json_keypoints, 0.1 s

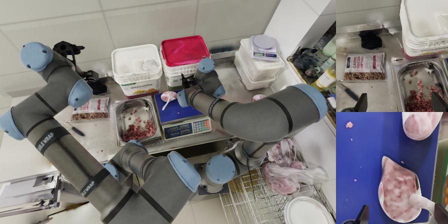R 495 -219 196, 21 5 -98, 95 23 22, 88. L 368 306 516, 47 2 -88, 0 -100 -2, 88. Camera -167 -18 1122, 50 -3 -87, -8 -100 -1
{"right": {"points": [469.6, -225.1, 312.6, 444.3, -231.1, 183.7, 546.3, -206.4, 207.5]}, "left": {"points": [311.3, 304.5, 621.9, 368.4, 252.6, 515.5, 368.1, 360.1, 517.2]}}

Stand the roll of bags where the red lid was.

{"right": {"points": [473.0, -230.2, 314.3, 447.7, -235.9, 185.4, 550.0, -213.2, 209.1]}, "left": {"points": [311.3, 304.5, 621.9, 368.4, 252.6, 515.5, 368.1, 360.2, 517.2]}}
